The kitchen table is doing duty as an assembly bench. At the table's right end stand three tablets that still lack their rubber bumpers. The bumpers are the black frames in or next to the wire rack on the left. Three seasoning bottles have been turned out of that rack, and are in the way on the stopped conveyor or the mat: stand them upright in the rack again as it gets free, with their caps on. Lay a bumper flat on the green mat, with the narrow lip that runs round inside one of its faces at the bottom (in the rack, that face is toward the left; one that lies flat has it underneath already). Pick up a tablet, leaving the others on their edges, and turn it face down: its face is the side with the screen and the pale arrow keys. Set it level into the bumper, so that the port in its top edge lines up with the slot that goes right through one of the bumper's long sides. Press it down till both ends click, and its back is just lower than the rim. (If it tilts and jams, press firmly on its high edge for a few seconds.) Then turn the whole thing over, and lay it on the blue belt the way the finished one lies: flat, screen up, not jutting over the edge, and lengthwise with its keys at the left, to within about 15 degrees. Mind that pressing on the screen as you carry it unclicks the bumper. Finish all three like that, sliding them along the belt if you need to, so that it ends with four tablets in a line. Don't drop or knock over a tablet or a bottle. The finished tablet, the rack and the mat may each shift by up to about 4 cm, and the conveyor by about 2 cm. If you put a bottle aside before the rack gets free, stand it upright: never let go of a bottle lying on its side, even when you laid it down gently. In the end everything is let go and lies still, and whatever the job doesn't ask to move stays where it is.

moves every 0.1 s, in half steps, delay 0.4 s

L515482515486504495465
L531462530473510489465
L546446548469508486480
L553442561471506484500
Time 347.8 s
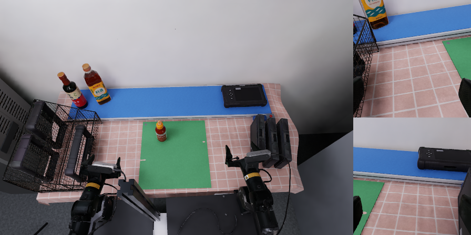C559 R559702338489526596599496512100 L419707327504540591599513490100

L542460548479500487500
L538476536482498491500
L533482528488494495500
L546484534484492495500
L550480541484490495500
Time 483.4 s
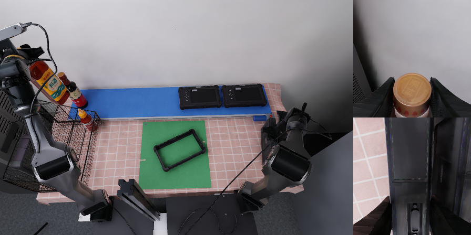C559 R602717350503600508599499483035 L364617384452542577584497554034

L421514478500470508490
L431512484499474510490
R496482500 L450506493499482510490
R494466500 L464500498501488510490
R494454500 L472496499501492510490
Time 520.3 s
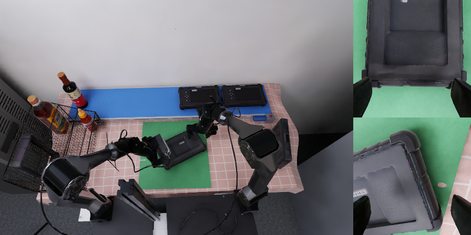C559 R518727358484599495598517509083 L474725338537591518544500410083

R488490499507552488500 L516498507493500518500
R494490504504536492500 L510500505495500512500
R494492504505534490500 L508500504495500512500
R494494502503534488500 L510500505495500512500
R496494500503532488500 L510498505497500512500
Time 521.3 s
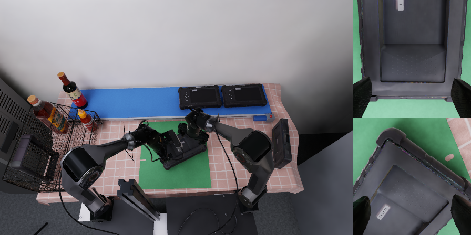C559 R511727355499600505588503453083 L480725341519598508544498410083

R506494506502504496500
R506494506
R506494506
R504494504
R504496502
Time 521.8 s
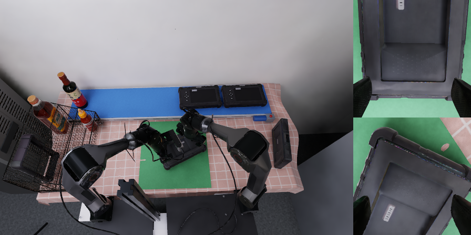C559 R510727354504600505579500439083 L479725341518598508544499410083

hold
hold
hold
hold
R504508500 L504508502
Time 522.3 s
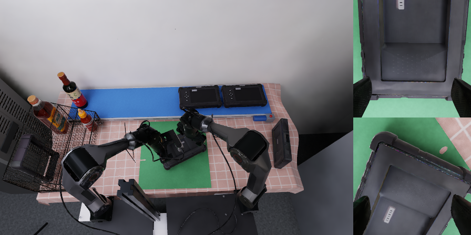C559 R511726355505600506579500439083 L479725341517598508544499410083

R508516502 L506518504
R512524503500498498500 L510524507500498498500
R512530501 L510528507
R516538495496500498500 L496534494496498502500
R519542487492502496500 L485542479490500507500
R519544483490502493500 L474548469485502511500
R517542481488502493500 L468550462483502515500
R517540481490502493500 L470544464485502513500
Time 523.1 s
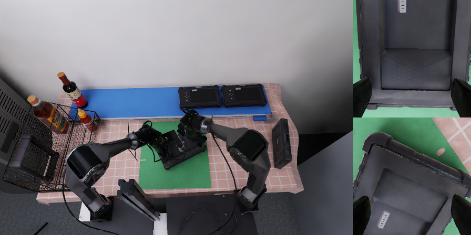C559 R512729354507600505579498439083 L481728342517598509545500411083

R519542477488502493500 L464552458483502515500
R521548473486502493500 L458558454481502517500
R526552469484502491500 L456562452479502519500
R526554469484502491500 L453564447477502521500
R526556467484502491500 L451566445477502521500
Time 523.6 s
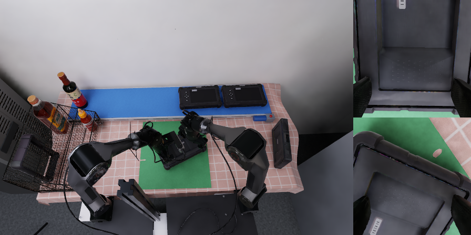C559 R513732353508600503579496439083 L480730341516598507545499411083

R528558465483502489500 L449568445477502521500
R530560464483502489500 L449570443477502523500
R530562462481502487500 L445572441475504525500
R532564460481502487500 L443572439475504525500
R532564460481502487500 L441572437473504525500
R532562460481504487500 L441570437475504525500
R532562460481502487500 L441570437475504525500
R532560460481502487500 L441570437475504525500
R532560460481502487500 L443570437475502525500
R532558460481502487500 L443570437475502525500
R532558462481502489500 L443570437475504525500
R530558462483502489500 L443570437475504525500
R530558462483502489500 L443570437475504525500
R521534475488502491500 L462542458481502515500
R513508491494500496500 L483514477490502507500
R502488502498500500500 L498490492498500500500
R493466514504500504500 L510468505504500494500
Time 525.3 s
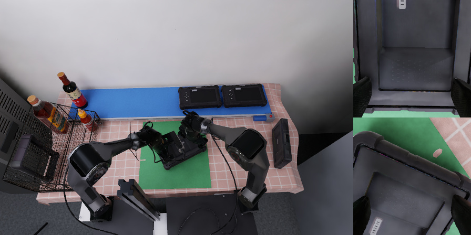C559 R513732353508600504579496439083 L480730341517598507545499411083

R509472514497508516460 L493474486499500480460
R525480513490516530460 L478480467492498466460
R538492508484520537460 L463492450488498457460
R538500504482522539460 L459496442488496453460
R536500502484522541463 L465502440492496454464
R536496502486524541480 L471506442494496456481
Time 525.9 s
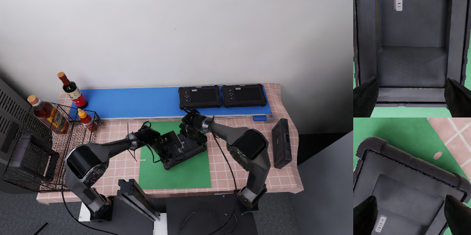C559 R514729355505600503578498437059 L480728340522597506545496411059

R534494502488522539500 L486534463500496468500
R530494504490522538500 L497560484501498482500
R522496501492516530500 L502562496502498492500
R524496499492518532500 L498542500
R530496498490520536500 L496518498
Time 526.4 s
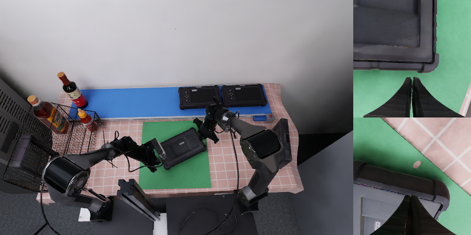C559 R523728355479597490565506425000 L472729328550587500544475414000

R522514495492516530500 L496508494
R510526495495510520500 L496506492
R500536492497506510500 L494506492
R498536496500504506500 L494506492
R502532502500504504500 L496506492
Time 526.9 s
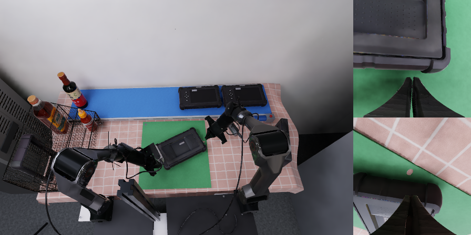C559 R530728356457590489551514415000 L473736328555584502543474413000

R502526502500504504500 L498502496
R502524502500506504500
R502524500500506504500
R502524500500506502500
R502520500
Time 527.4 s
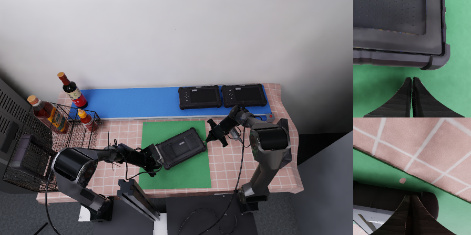C559 R530733355451586487549515414000 L472737327555584501543473414000

R502514502
R502510500
R502508500
R502508500
R502506500
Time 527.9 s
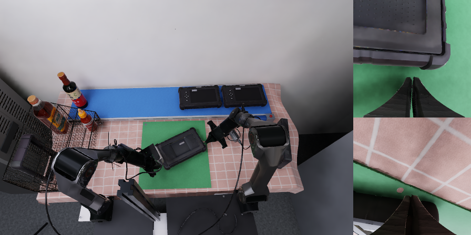C559 R530736355450586487548515414000 L472737327555584501543473414000

R502504500
hold
hold
hold
hold
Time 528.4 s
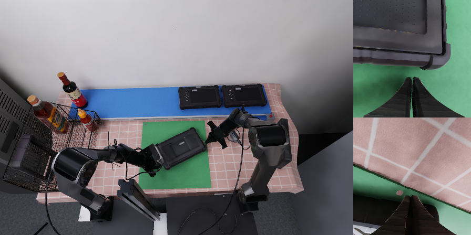C559 R530737355450586488547515413000 L472737327555584502543473414000

R494502498 L506500502
R488502495 L512500507
R482502493500500502500 L516502509
R478500493 L521500513
R475496485496498504500 L523492517500498498500
R475492479494494506500 L523484521502496494500
R473490471490494507500 L523480523502494492500
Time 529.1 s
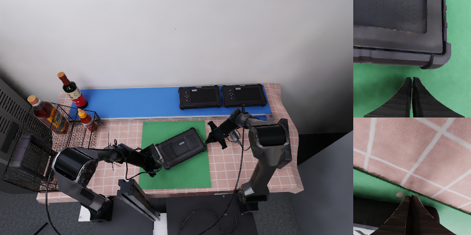C559 R530738355449586489546515412000 L472737327554584501543473414000

R472488464485492511500 L523478521505496490500
R468486458483492511500 L529472526505496488500
R464484452483490513500 L534466530507496486500
R467474438483496511500 L527458521505500486500
R470464424483504511500 L521450515505506488500
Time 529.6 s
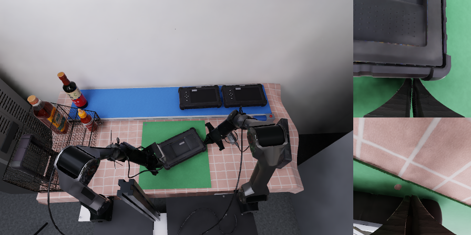C559 R526737353448584487546515412000 L475737328555583501543472414000

R470456414485508511500 L518442509505510488500
R470450414487510511500 L518436505505514488500
R468448422489510511500 L520434503505514486500
R468448424489510511500 L520432501505514486500
R468450426491510512500 L520434499505516486500
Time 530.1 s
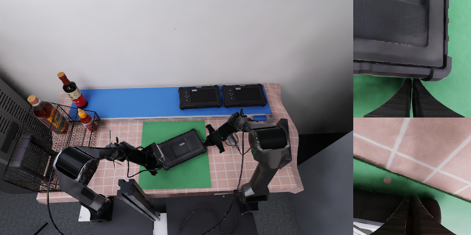C559 R526736349447584487542513410000 L473736328555584499542472414000

R468452428491510510500 L518434497505516486500
R467446436493514510500 L518430505507518486500
R469440444493516510500 L517424511509520486500
R471436448493516510500 L519420515511520487500
R473436451493518510500 L521420515511520489500
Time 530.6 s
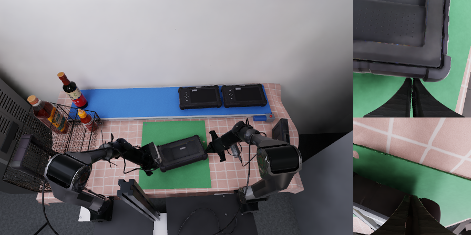C559 R527730339445584495530513405000 L471730325555583493532471410000

R472444468491510510500 L523428529513516489500
R469450488491504510500 L522434545515512489500
R468454506491500510500 L523438557519508489500
R467450518495498510500 L525440563521506489500
R467462526494496508500 L525452563519504489500
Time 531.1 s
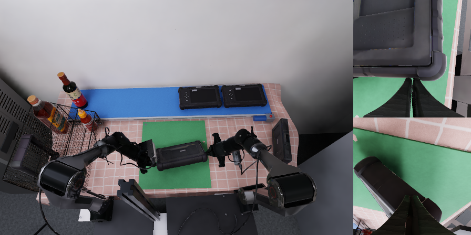C559 R526721334445583507513516402000 L469721325554583486518473405000

R466472528494494508500 L527462561517502489500
R468478528494494508500 L529468558515502489500
R471484519496494508500 L534468544513500489500
R471488517496496508500 L534472542513498489500
R471490515496496508500 L534476540513498489500
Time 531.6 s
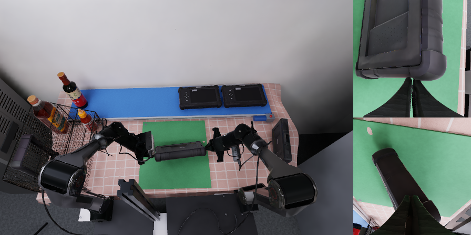C559 R524716339445583508509515402000 L467716333552585490512480403000

R471492515496496506500 L534476540513498489500
R471492513496496506500 L534478540513498489500
R472494507496496506500 L534480536511498489500
R472494507496496506500 L534480534511500489500
R472496507496496506500 L534482534511500489500
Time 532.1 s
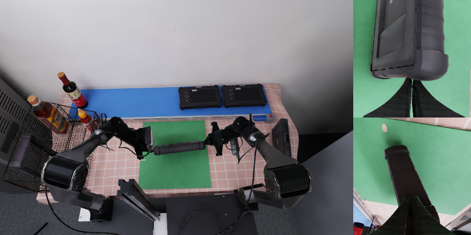C559 R523714344445583507510514402000 L466715339552585492511484402000

R472496503494496508500 L536482532511498491500
R472496497494494506500 L537482524509498490500
R474496491494494506500 L537482520507498490500
R475496487494494506500 L537482516507498488500
R475496485494494506500 L537482514505498488500
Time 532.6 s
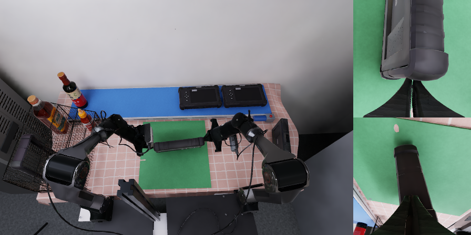C559 R523714348445583508509515402000 L466714342552585494511487401000

R475496485494494506500 L537482514505500488500
R475496485494494506500 L537482514505500488500
R475496485494494506500 L537482514505498488500
R475496485494494506500 L537482514505498488500
R475496485494494506500 L537482514505498488500
R475490477494494508500 L540478504503498488500
R476484469496496508500 L540472496503498486500
R476480461496496508500 L543468488501498486500
R476474455496496508500 L545464480499498486500
R476468453495494510500 L545460478497496484500
R474464453497494510500 L545456476497496484500
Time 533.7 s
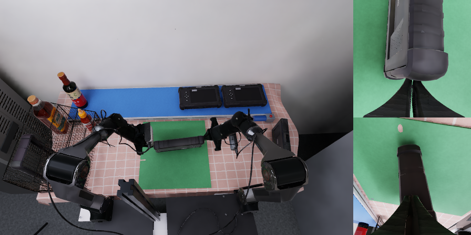C559 R523714349445583508509515402000 L466714344552585495511488401000

R474472455495492510500 L539464478499498484500
R476484457494492508500 L537474482501498486500
R478494457492492506500 L533484484501500488500
R480498457494492506500 L531488486503500490500
R475494481494492506500 L530486510507498490500
